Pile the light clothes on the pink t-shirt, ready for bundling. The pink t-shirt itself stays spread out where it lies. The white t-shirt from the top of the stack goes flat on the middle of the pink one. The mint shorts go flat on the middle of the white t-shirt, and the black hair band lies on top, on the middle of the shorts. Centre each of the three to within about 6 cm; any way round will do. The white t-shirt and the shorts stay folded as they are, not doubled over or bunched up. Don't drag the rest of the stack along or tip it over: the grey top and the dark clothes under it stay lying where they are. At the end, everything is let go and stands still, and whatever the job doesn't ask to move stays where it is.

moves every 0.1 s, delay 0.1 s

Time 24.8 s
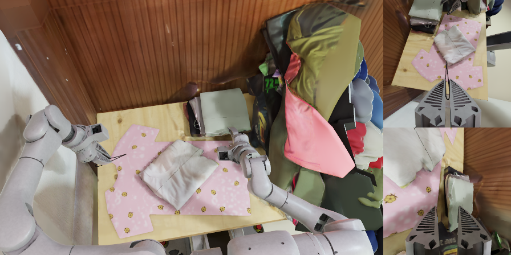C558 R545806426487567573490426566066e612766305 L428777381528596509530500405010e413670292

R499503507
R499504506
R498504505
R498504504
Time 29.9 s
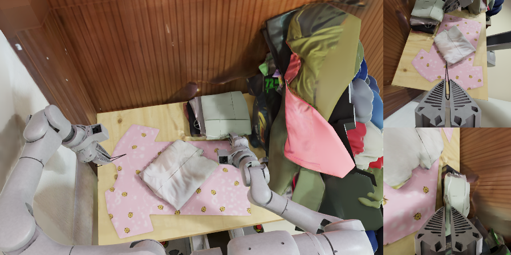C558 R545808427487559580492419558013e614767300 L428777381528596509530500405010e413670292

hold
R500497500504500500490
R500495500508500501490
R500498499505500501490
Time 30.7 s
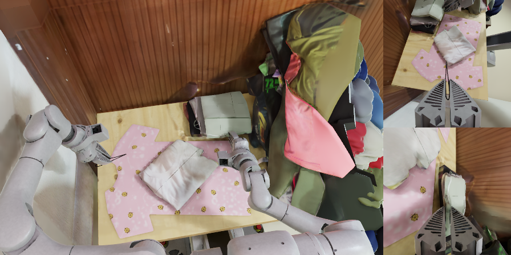C558 R545806427486553584493415552013e615767296 L428777381528596509530500405010e413670292

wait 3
R500490500507500501490
R500479501514500502490
R501473498513500501490
R501468497509500501490
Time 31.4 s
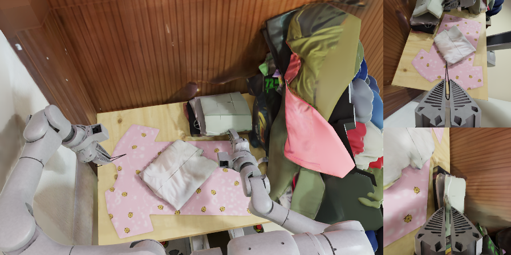C558 R545799428485540590495408540013e616767293 L428777381528596509530500405010e413670292

R499460498506500501490
R497457499504500500490
R495455500
R494453501
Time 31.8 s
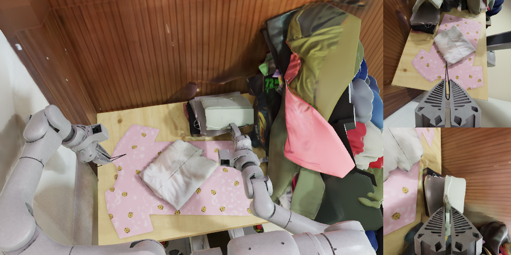C558 R544784427485536592495407535013e616767294 L428777381528596509530500405010e413670292

R494451501e492501513
R494451501e489501513
R495469501
R497486502
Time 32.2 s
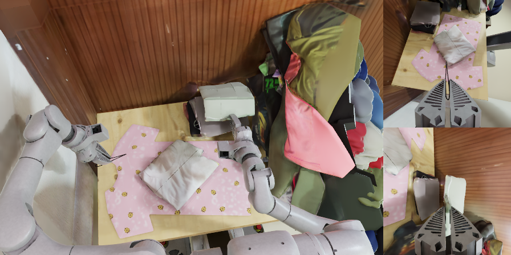C558 R542769427485535592495406535013e614767298 L428777381528596509530500405010e413670292

R500494501
R500495501
R500497501
hold
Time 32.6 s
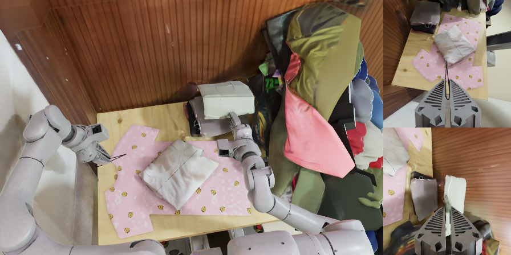C558 R542768427485535593495406534013e614767299 L428777381528596509530500405010e413670292

hold
hold
hold
hold
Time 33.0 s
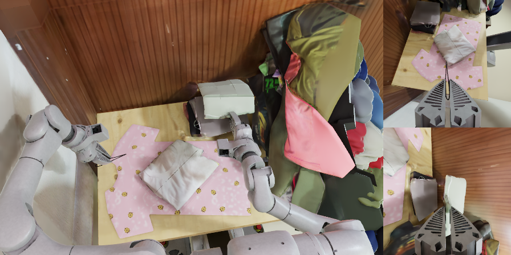C558 R542767427485535593495406534012e614767299 L428777381528596509530500405010e413670292

hold
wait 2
R488501490499495500490
R476502480497490499490
R471506475496487498490
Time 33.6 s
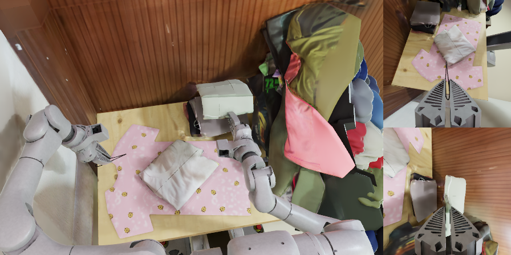C558 R538766424479535591493406535012e616766299 L428777381528596509530500405010e413670292

R471508474496487498490
R471508474496487499490
R471507474495488499490
R471506475495488498490e504499499
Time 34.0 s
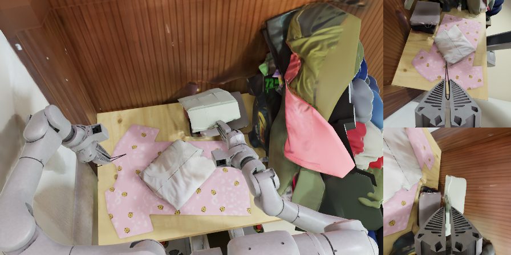C558 R527768414465541584484409537012e621765299 L428777381528596509530500405010e413670292

R469506475496487498490
R471506476496488499490
R471508477496489498490
R469507478496489498490
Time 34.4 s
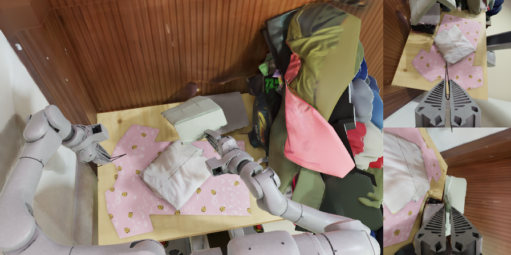C558 R515770405453546575475411539012e621764301 L428777381528596509530500405010e413670292

R467508478496488498490
R467508480496489498490
R467510481496489497490
R467510482496489497490
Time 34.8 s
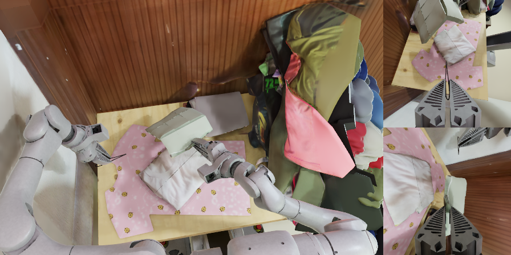C558 R502774397443551564466414539012e619764305 L428777381528596509530500405010e413670292

R479506488497493498490
R483510485497494498490
R480519477495492497490
R486515483496494497490
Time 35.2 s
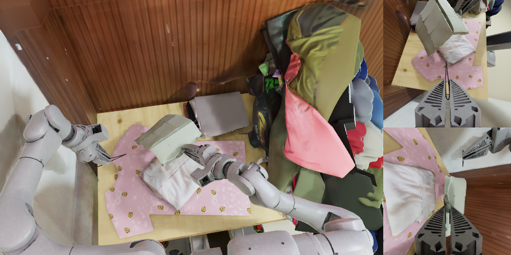C558 R494778391439556556459417538012e617764307 L428777381528596509530500405010e413670292

R502515486497497498490
R513522480497498498490
R511520483497499498490
R513521484496500497490e516495494
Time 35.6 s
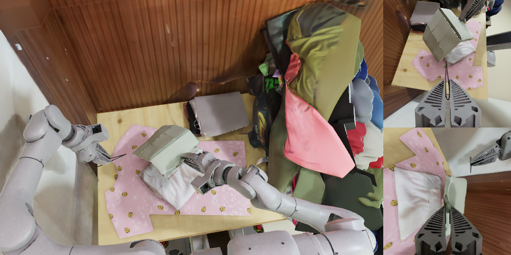C558 R497784386439559553455420539012e621763306 L428777381528596509530500405010e413670292

R517525481496500497490e521493492
R515520486497500498490
R514523485496500497490
R515529482495500496490
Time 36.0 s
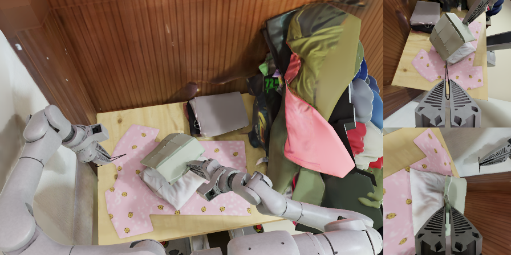C558 R503791381442563551452423541012e627761303 L428777381528596509530500405010e413670292

R516533480495500496490
R515532481495500496490
R510522487496500497490
R508519490496500498490
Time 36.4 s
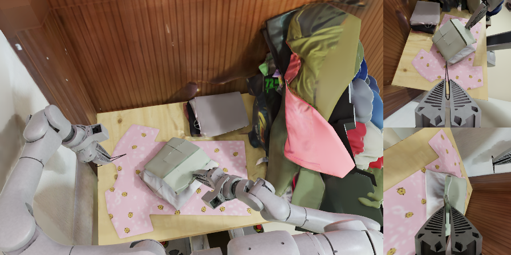C558 R508801376445568548448427544012e630760300 L428777381528596509530500405010e413670292

R508521489496500498490
R509521489496500497490
R505515490497500498490
R504513491497500498490
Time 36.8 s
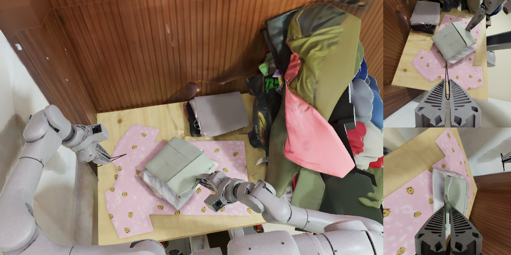C558 R511806374447571546446430547012e632760299 L428777381528596509530500405010e413670292

R504513492497500498490
R504512493497500498490
R503511493
R503510492e504497503
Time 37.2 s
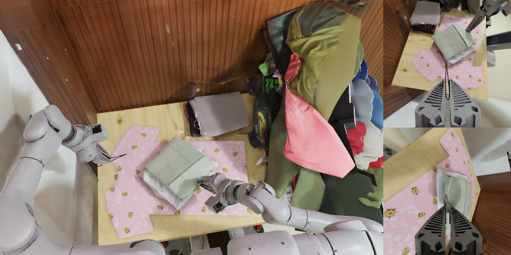C558 R512809373449573545445432548012e632759298 L428777381528596509530500405010e413670292

R502510492498500499490e504497503
R503507497
R503506497498500499490
R502506497
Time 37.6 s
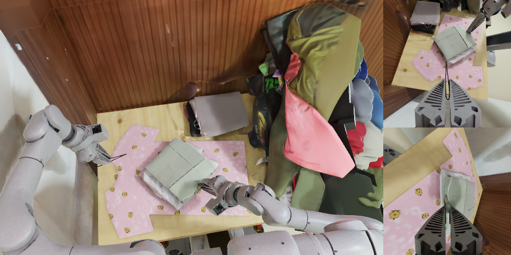C558 R513811371449574544444433549012e633759299 L428777381528596509530500405010e413670292

R501505497
R501503497
R500503497
R500503497
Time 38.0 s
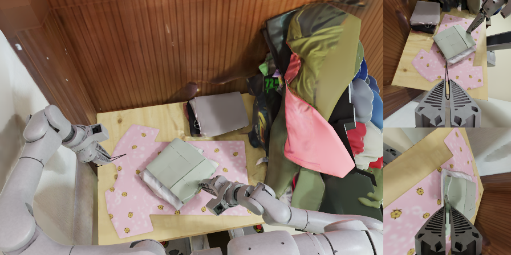C558 R513812371450575543444433549011e633759299 L428777381528596509530500405010e413670292

R500502498
R500501498
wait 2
R500498498500500500514 L514504502499500501500
R501495498500500500511 L528508505
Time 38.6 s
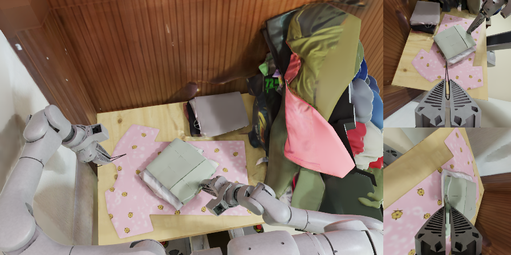C558 R513812370450575543444434550012e633758299 L429777381528596509531500405010e413670292

R502494499500500500510 L528508503499500502500
R505491498500501500513 L528510502
R508487497500501500513 L533510504499500502500
R507489497500501500507 L528509502e507490515
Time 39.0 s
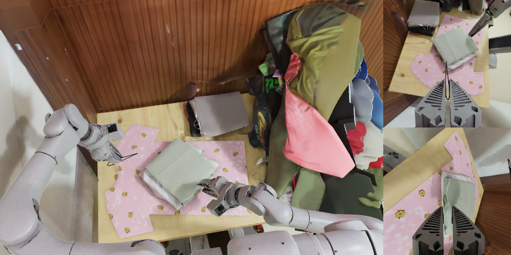C558 R514809369449575542444434550032e635757299 L442780383525596508531500405010e414669296

R511486495 L529510502499500502500e508489516
R516481492501501500500e518487499 L531504509501500503500
R515483493e517487500 L528505505
R521483497503504502500 L527508503499501502500
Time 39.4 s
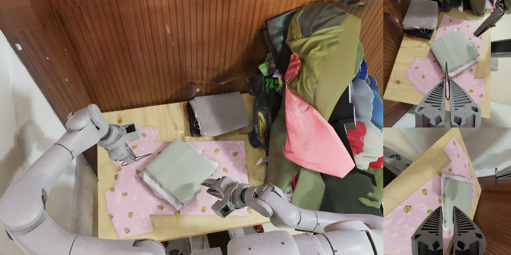C558 R519803365449575543444434550033e640754298 L453784385523597508532500405010e417666303

R527478501505507504500 L531510503499500503500
R527482500504507503500 L529510502499501503500
R528483501504507503500 L527510501
R530479503506509504500 L528509503499500502500
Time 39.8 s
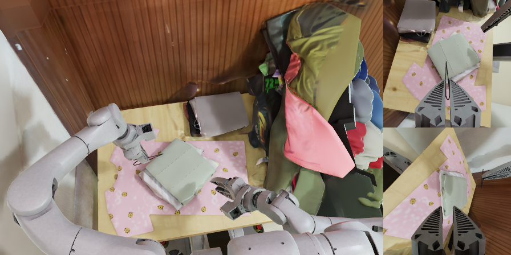C558 R528794366449569552453427550033e650745293 L464787387520598507531501405010e421665310

R532480502506509504500 L529510502
R531482501505509505500 L528512501498501502500
R532482501505509504500 L527513501
R532483500504509504500 L525512502499500502500e512510520
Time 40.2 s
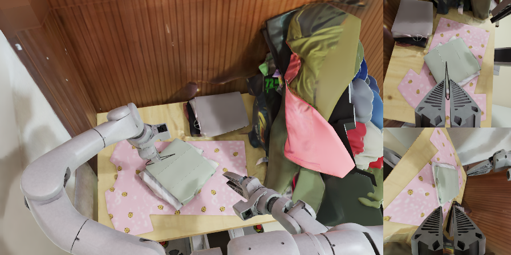C558 R540785368452560564465420549033e658735287 L475791388518598506531500405010e426666318

R520489501503505502500e511479488 L525516502e512514520
R509499499e503494489 L526523498498500502500
R501508492 L517517498
R500505496 L512516499
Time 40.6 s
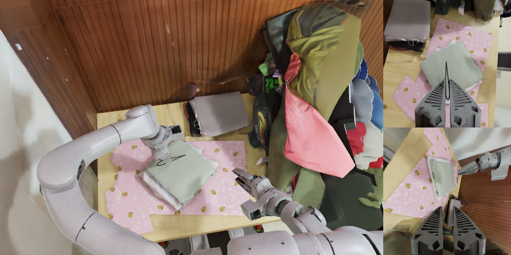C558 R545782368454557568468418548033e662728284 L484796389516599505531500405010e430670325

L511517501
L511517500
Re498503490 L507511500
Re498504488 L505509500
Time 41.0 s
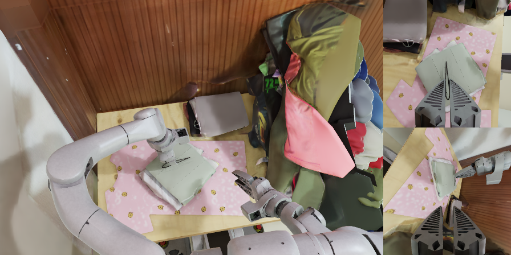C558 R545781369454557568468418547033e662729283 L488802390516599505531500405010e433673329

R500504495 L505509500
L505510500
R501498502 L504508500
R501498502e497505486 L504506500
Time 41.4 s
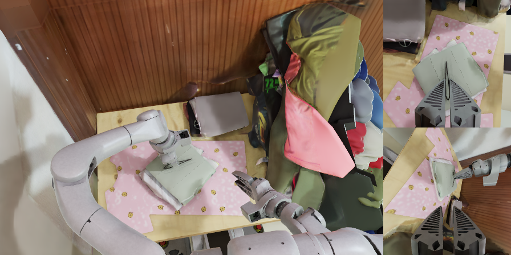C558 R545783368454558567468418548033e661730280 L489805390515599505532500405010e434675330

R501499501e496506483 L505505500
R500506494 L505505500
L504505500
R501499502 L503505501e500508502
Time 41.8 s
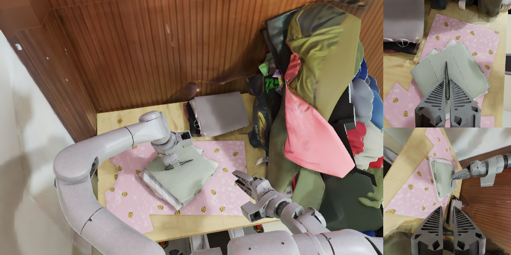C558 R545783368454558567468418548033e660731277 L490807390515599505532500405010e435676331

R501498502e496505487 L503503501e500507501
Re496505487 L500504497
R500504497 L499501498
R501499502
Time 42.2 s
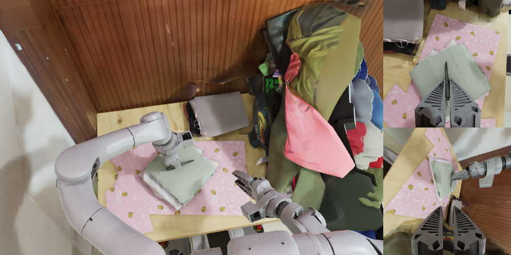C558 R545783368454558567468418548033e660732275 L491808390516599505532500405010e435677331

R501498502
R500498502
hold
hold
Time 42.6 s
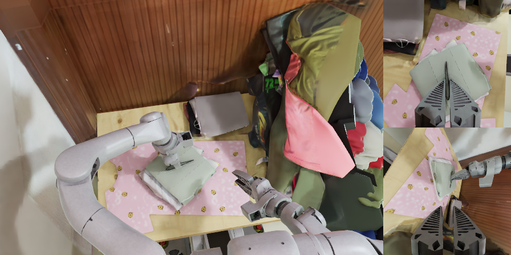C558 R544782368454558567468418548033e659732274 L491808390516599505532500405010e435677331

hold
L500499500500500500519
L500497500500500500519
L499479499500500500512
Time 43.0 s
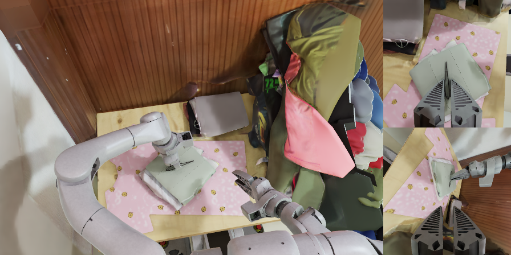C558 R545782368454558568468418548033e659732274 L491808390516599505532499405026e434676330

L498463500
L488458495501500498500
L477461489502500497500
L465464484502500496500
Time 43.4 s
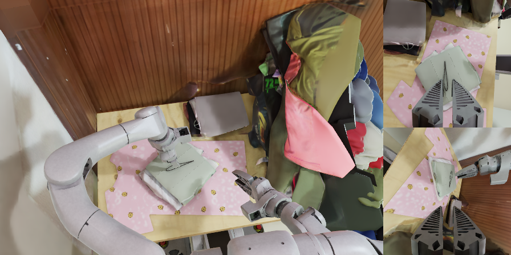C558 R545782368454558568468418548033e659732274 L486794386517598505531499405027e428670322

L461464481503500495500
L460464479503500494500e465499439
L460464479503500494500e470504437
L477479487502499496500
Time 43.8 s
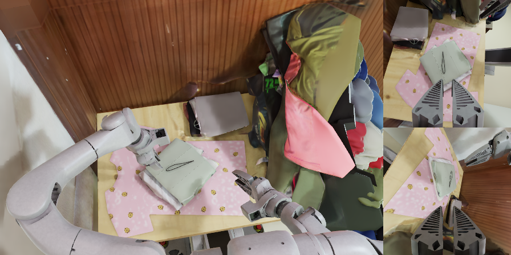C558 R545782368454558568468418548033e659732274 L470780377523597507530499405027e418667304

L494491498
L501498501
hold
hold
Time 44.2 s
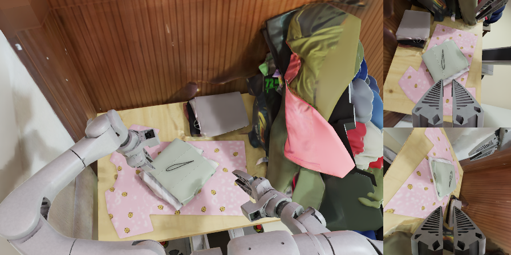C558 R545782368454558568468418548033e659732274 L468778376525597508531500405027e415668297

hold
hold
hold
hold
hold
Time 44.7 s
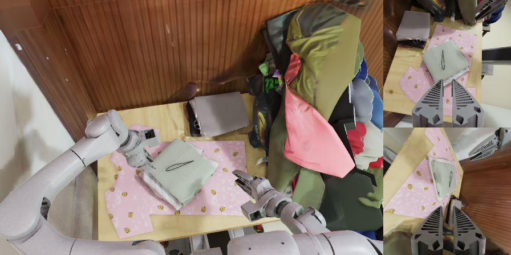C558 R545782368454558568468418548033e659732274 L468778376525596508531500405027e415668297

hold
hold
hold
hold
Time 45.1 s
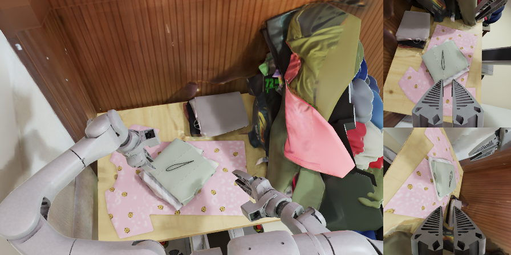C558 R545782368454558568468418548033e659732274 L468778376525596508531500405027e415668297

hold
hold
hold
hold
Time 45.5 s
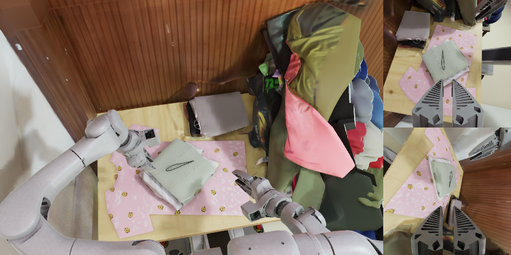C558 R545782368454558568468418548033e659732274 L468778376525596508531500405027e415668297

done
